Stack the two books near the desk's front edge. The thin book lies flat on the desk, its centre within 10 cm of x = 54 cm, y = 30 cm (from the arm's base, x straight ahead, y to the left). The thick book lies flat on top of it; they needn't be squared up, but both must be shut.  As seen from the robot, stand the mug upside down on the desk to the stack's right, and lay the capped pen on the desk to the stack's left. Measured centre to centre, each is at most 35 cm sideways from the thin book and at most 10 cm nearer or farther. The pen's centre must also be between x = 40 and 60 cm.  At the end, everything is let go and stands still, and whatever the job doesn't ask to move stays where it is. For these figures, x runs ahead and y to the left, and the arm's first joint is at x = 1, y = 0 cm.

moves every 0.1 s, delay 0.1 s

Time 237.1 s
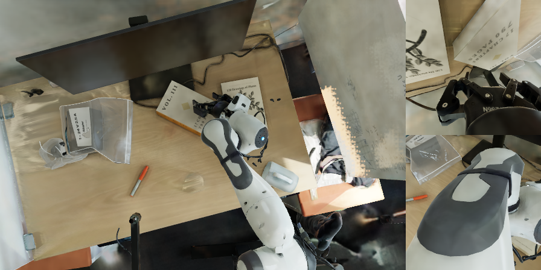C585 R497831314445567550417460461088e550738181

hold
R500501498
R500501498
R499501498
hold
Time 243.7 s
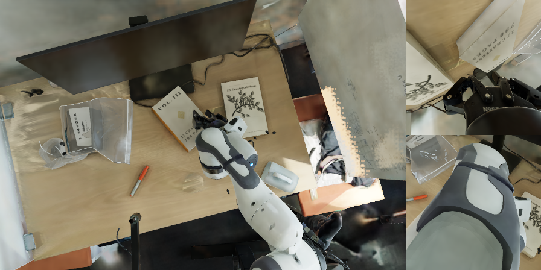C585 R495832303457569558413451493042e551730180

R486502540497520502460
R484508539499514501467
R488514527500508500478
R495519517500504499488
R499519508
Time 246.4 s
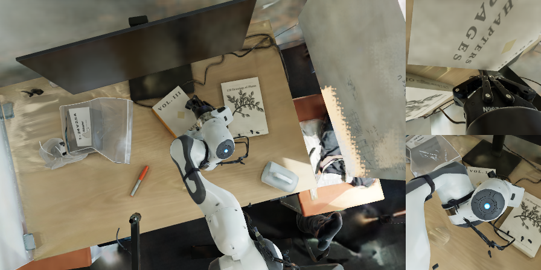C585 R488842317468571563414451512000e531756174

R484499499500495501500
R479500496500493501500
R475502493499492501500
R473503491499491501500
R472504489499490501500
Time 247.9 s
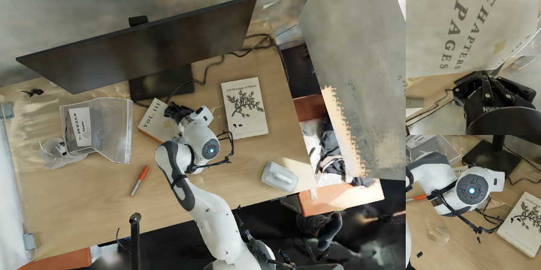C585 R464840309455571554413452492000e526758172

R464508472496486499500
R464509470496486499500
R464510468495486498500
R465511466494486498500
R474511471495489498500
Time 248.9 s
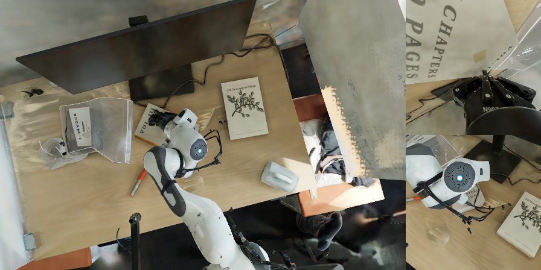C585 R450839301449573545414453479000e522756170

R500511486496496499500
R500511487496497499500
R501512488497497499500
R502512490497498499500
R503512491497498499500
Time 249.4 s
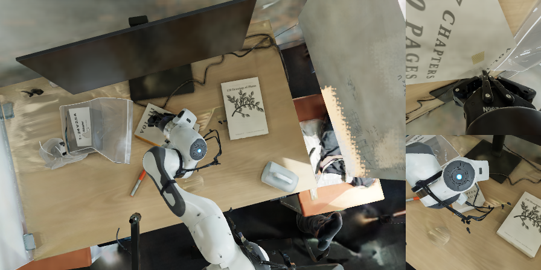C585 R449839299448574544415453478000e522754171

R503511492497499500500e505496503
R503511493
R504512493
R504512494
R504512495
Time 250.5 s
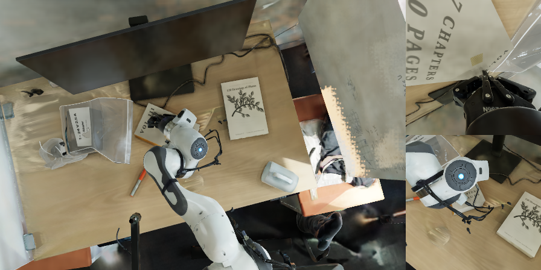C585 R449839298447574541415452477000e523751172

R536481514505501500500
R549481520506501501500
R556484522507501502500
R558488522507501502500
R543490517506502501500
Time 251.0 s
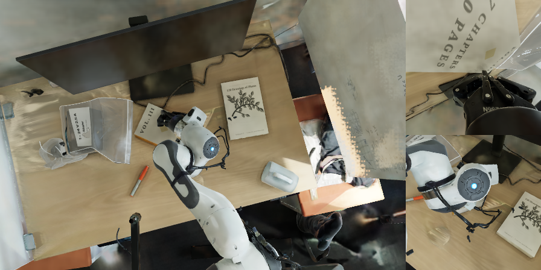C585 R462837301445572543416453472000e529744175

R527491513504502500500
R514490510503503500500
R507490509503504500500
R507489509503504500500
R509490511503504499500
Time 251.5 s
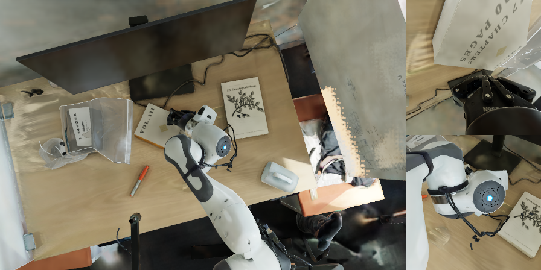C585 R466837302445571544417453471000e534741177

R509491510503503500500
R507494508502502500500
R506498505
R504501503
R503502501
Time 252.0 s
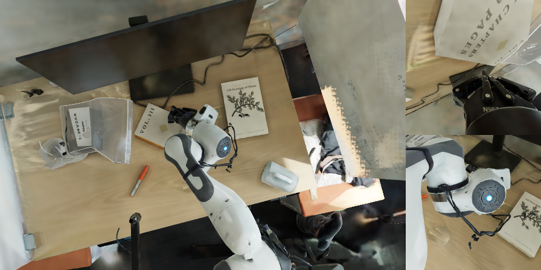C585 R468835304446570547416453472000e534740177

R502502501
hold
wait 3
R497508502
R496514504
R494520506
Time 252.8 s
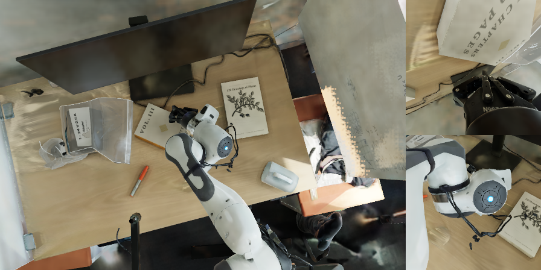C585 R469836304446570547416454472000e534742177

R491523508
R488522510
R487521510
R487516507
R488511504
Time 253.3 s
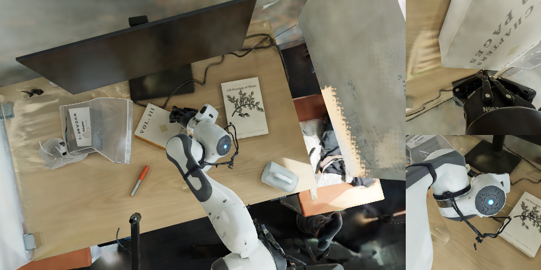C585 R468843305446571546416454472000e532751176

R489507500
R490504498
R490505496
R489507493
R485508490500499500500
R481508486499498499500
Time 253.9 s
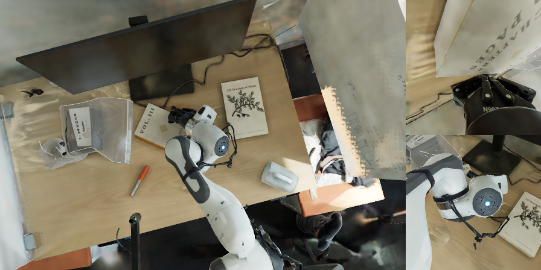C585 R467845305446570547416454472000e531755175

R477509483498496499500
R475509480498495499500
R475509479497494498500
R475508478497494498500
R476508477497493498500
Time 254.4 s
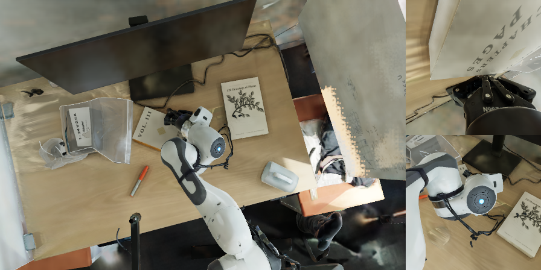C585 R462845303445570546416455469000e529755174

R477507475496493497500
R477507474496492497500
R477507473496492497500
R481507477496493497500
R486506481496494498500
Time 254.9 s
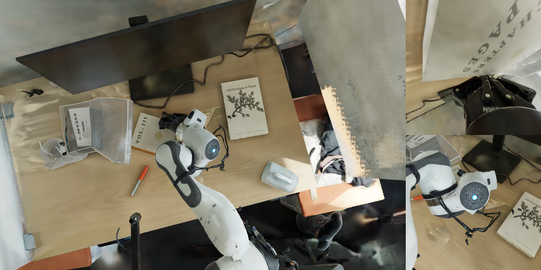C585 R457846299445571543417456465000e528753174

R489506484496495498500
R492506486497496498500
R492506486497496499500
R492506486497496499500
R493506487497497499500
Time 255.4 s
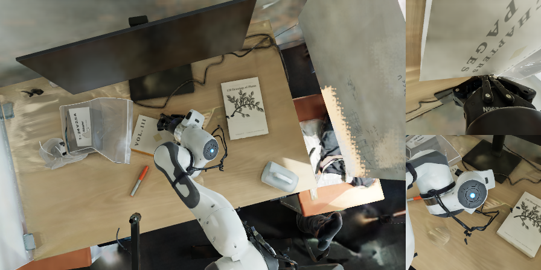C585 R456846298444572541417457464000e527752174

R493506488497497499500
R494505490497498499500
R495505492
R496505493
R496505494
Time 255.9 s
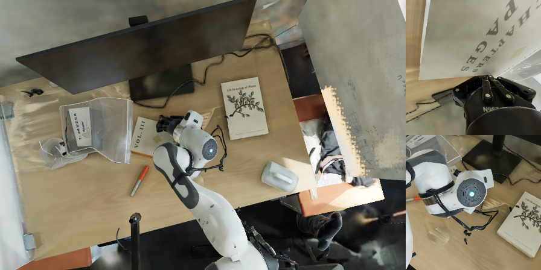C585 R455846296444573540418457463000e527751174

R496505494
R498501499
R499498504
R499486504496500500500
R499474504496502500500
R497461498492504500532
R496452490488506499532
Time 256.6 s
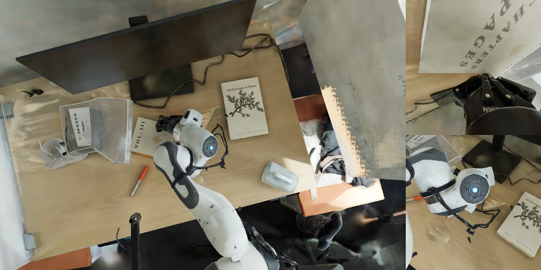C585 R454843296444574536418456463003e527747174

R493458472478510496529
R492467455469513494519
R491479442463516492509
R490487436460517491500
R489492435459518491500
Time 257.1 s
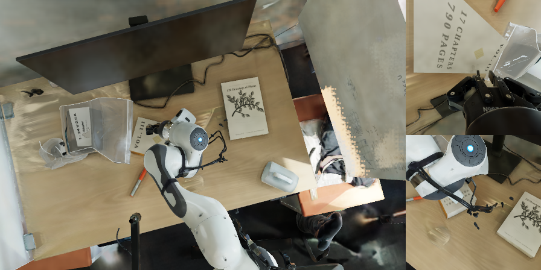C585 R449832281450586512413451490032e523732172

R488493436459518491500
R486496437460518491500
R483497438461518491500
R479505440466516492500
R476514442470514493500
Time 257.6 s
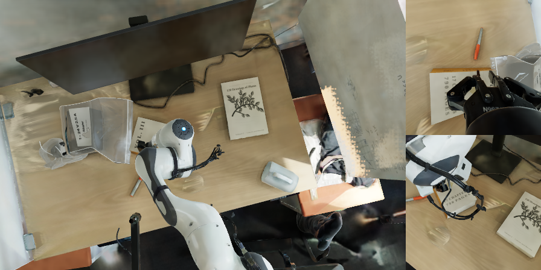C585 R444831253457586474411466531032e520728170

R476521452479511495500
R476524460485509497500
R480517477491506499500
R485508489495505500500
R488500500498504500500
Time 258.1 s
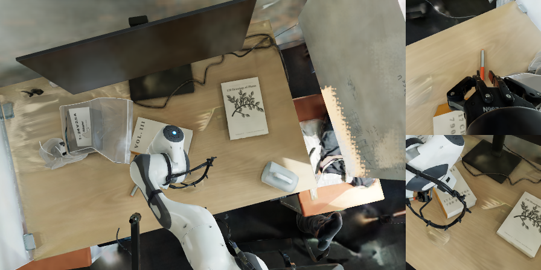C585 R440839238460582460412478542032e518730169

R490496505499504501500
R490496505500503501500
R490496505500503501500
R490496505
R492497505
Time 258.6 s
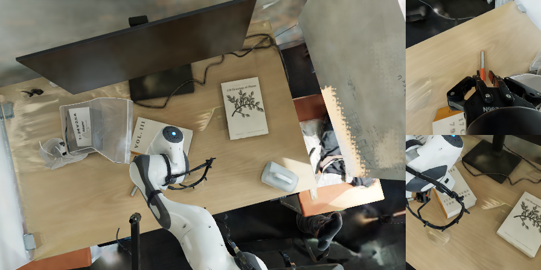C585 R439839237459582459413479545032e517730169

R494500504
R497502502
R499504501
R500504500
R500503501
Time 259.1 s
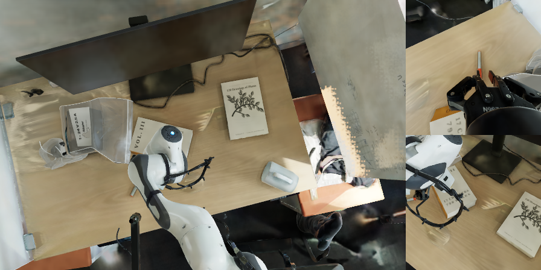C585 R438838238458582460414478546032e517731169

hold
hold
hold
hold
hold
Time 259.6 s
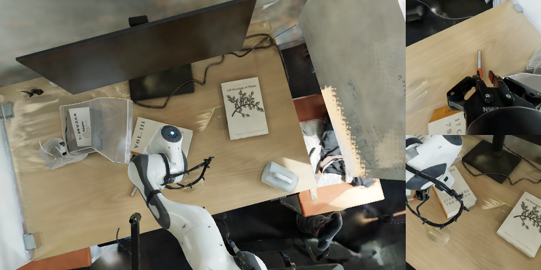C585 R437839239458582460414478546032e517733169

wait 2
R499512498
R498523497500501500500
R497528497
R496529499
R495525501
R495520503
R495512504
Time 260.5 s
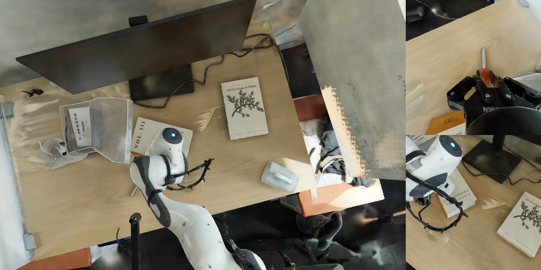C585 R438848237459582459414480546032e517737169

R495507505
R495503505
R496503504
R497503503
R498503503
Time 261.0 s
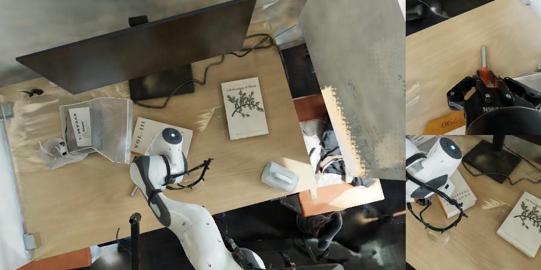C585 R437848237459582460414479546032e517740169

R498503502
R499503502
R499503501
R500503500
R501503500
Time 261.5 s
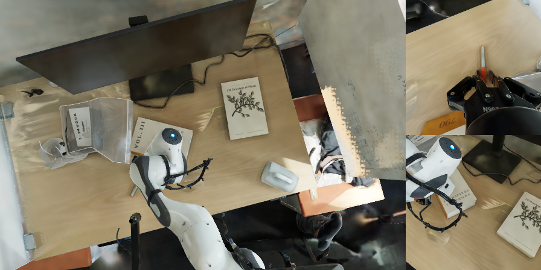C585 R436848238458582461414478546032e517740169

R501503500
R501503500
R501503500500500500468
R501503500500500500468
R501503500500500500471
R501503499499500500482
R501502499500500500485
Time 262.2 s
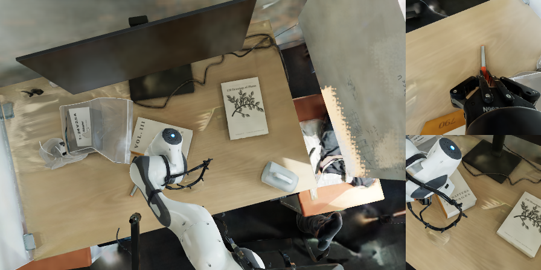C585 R436849238458582461414478546014e517740169

R501502499500500500485
R501502499500500500485
R501502499
R501502499
R501502499
R501502499
R501502499
R501502499
R501502499
R501502499
R501502499
R501502499
R501502499
R501502499
R500490498502498505490
R498478498504496511490
R488474492508491520490
R481472484511488527490
R474474476511487528490
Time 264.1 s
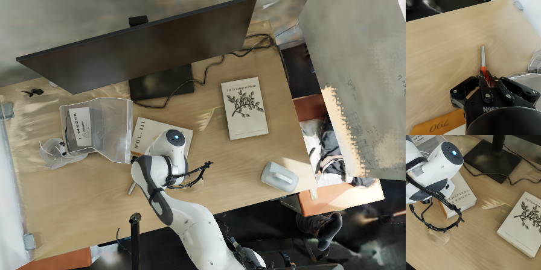C585 R431847239447577465417461541014e518739170

R471478471511487527490
R470486469509489521490
R469491470508491516490
R478499477505494510490
R486505484504495506490
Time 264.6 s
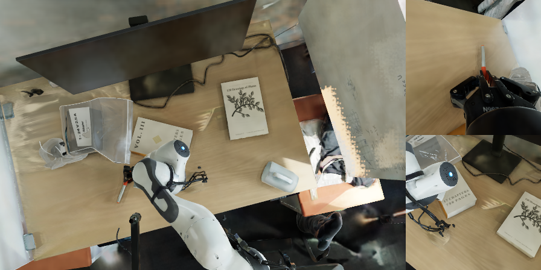C585 R419845231432564466427437527014e519736170

R495505491502497503490
R498502496502497502490
R499497498502498501490
R499497498502498501490
R499497498502498501490
R499497498502498501490
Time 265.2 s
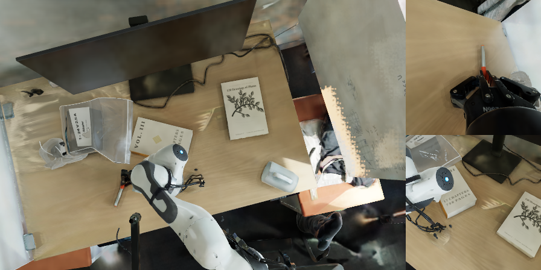C585 R418847229431563465428436526014e519737170

R499497498
R499497498
R500497498
R500497498
R500498498
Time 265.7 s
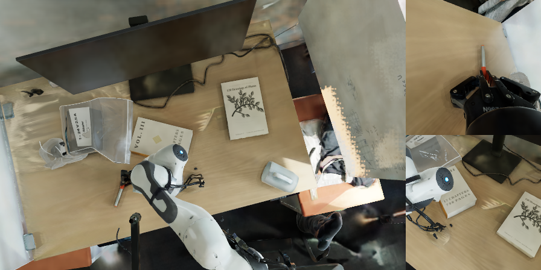C585 R418847229431563465428434524014e519737170

R501498499
R501498499
R502498499
R502498500
R502498500
R502498499
R502499499
R502500499
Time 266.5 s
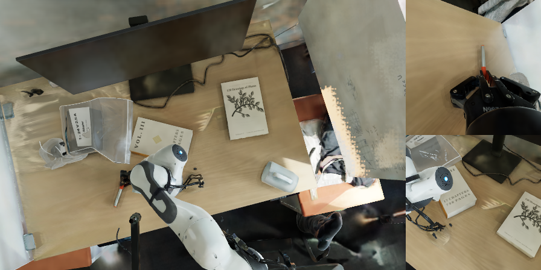C585 R417846229431563465428434524014e519737170

hold
hold
hold
hold
hold
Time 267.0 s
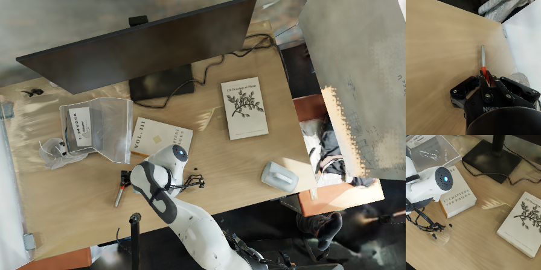C585 R418846229431563465428435524014e519736170

hold
R499500500500500500514
R499500500500500500511
R500500501500500500511
R500500501
hold
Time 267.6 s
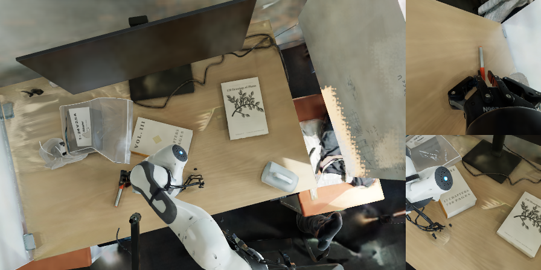C585 R418846229431563465428435524025e519736170

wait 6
R507490504
R515480508
R521469518502499500500
R524459526504499500500
R526454541510498499500
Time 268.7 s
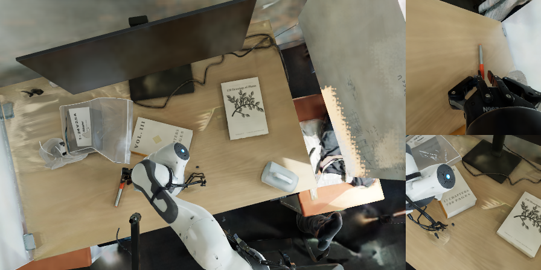C585 R420843233431565467428435524025e519734170

R527453551515496498500
R529460560522495496474
R530468567528495495474
R532480572535495494478
R533489573540495493488
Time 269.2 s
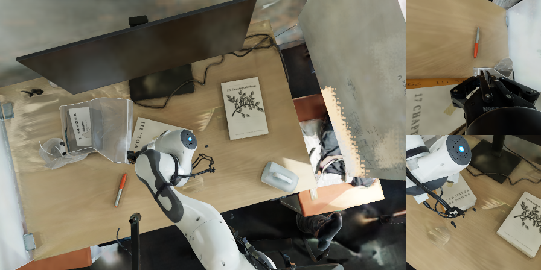C585 R432827257435575487424434502001e522726171

R534496573542495493500
R535500572543495492500
R535509569540495492500
R534518569537495493500
R529527561528496495500
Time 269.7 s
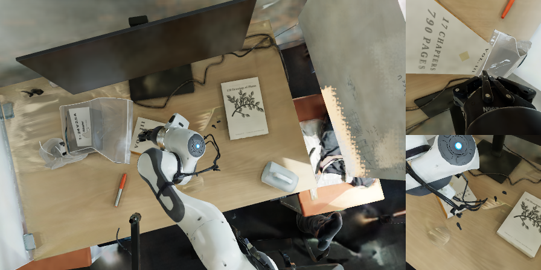C585 R445827284443578525419451468000e523728172

R522531556521497498500
R512524541514498501500
R504514529509498502500
R499505519506499502500
R496498514505499503500
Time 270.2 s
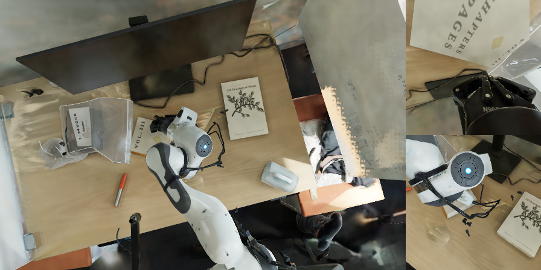C585 R451835295446576536418460459000e524741173

R497497511504499502500
R498498508503499502500
R500500507
R501501506
R502500504
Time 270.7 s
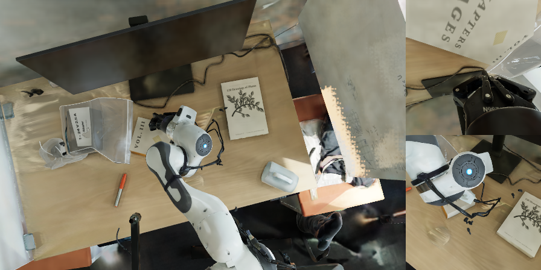C585 R450835297444574537419460457000e525744173

R500499502
hold
R498498498
R498499498
R499500498
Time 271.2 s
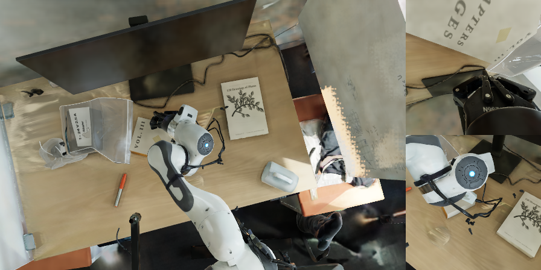C585 R451835298443573538419460457000e525746174

R500500498
R500500498
R500500498
R500500498
R500500498
R500500498
hold
hold
R502500499
R502500499
R502500499
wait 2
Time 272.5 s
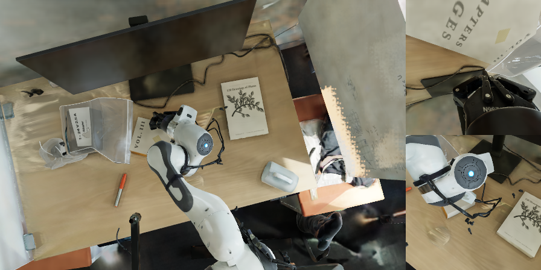C585 R450835298443573538419460457000e525746174

hold
hold
hold
hold
hold
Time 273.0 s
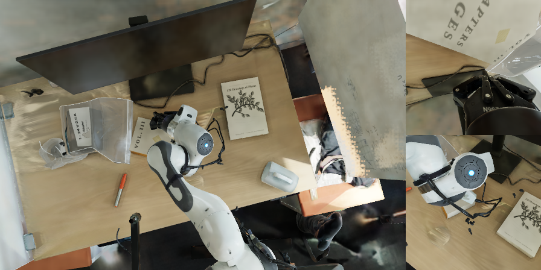C585 R451835298444574538419460457000e525745174

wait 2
R500507501
R500513501
R500519501
R499524502
R498524503
